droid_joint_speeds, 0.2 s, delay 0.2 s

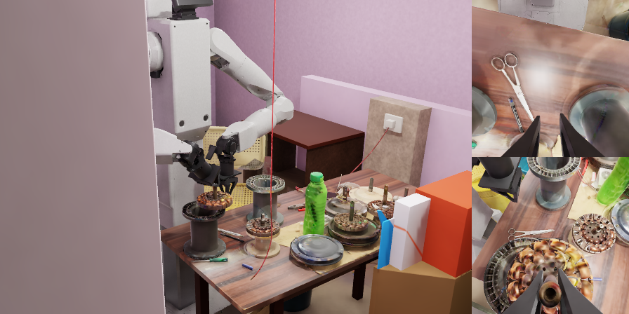R joints -40 -64 64 110 -23 -14 60, 426 -146 279, -15 66 -73, 98 22 0, 16. L joints 27 43 -78 -120 -57 -11 84, 272 46 129, 0 0 -100, -5 100 0, 21. Camera 1662 -1196 970, -69 64 -34, 68 73 0

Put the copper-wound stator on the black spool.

[0.19, -0.25, 0.04, 0.31, 0.02, 0.04, -0.23, 1.00, 0.00, 0.00, 0.00, 0.00, 0.00, 0.00, 0.00, 0.76]
